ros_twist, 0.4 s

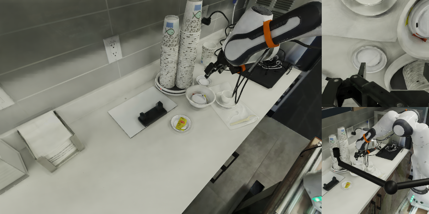R 616 -32 123, 30 -4 -95, 15 99 0, 88. Camera 269 607 620, 50 -43 -75, -63 -78 3

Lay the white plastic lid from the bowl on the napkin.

twist: {linear: {x: -0.009, y: 0.099, z: -0.010}, angular: {x: 0.07, y: 0.26, z: -0.18}}
gripper: {position: 0.088}
